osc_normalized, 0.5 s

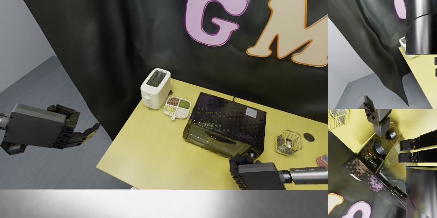R 259 -388 136, 86 -31 -41, -35 -94 -3, 48, tips -107 -45 147, -126 -95 148, -104 -114 149, -51 -80 41, -34 -101 42. L 355 402 364, 90 29 -33, 29 -96 -4, 163, tips -105 6 160, -199 182 118, -177 207 118, -47 84 40, -29 104 40. Base. Camera 36 0 850, 59 0 -81, 0 -100 0

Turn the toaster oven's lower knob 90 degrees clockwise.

[-0.073, -0.002, -0.123, -0.284, 0.150, 0.002, 0.42, 0.000, 0.000, 0.000, 0.000, 0.000, 0.000, 0.000, 0.000, 0.000, 0.000, 0.000, 0.000, 0.000, 0.000, 0.000, 0.000, 0.000, 0.000, 0.000, 0.000, 0.000, -0.93, 0.000, 0.000, 0.000, 0.000, 0.000, 0.000, 0.000, 0.000, 0.000, 0.000, 0.000, 0.000, 0.000, 0.000, 0.000, 0.000, 0.000, 0.000]
